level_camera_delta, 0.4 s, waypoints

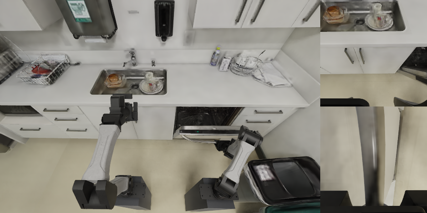R 446 1053 475, 5 68 73, 0 73 -68, 23. L -191 623 445, 3 65 76, 100 0 -4, 74. Camera 855, -1 77 64, 100 2 0

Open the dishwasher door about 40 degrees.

R491553418500498505477 L500500500
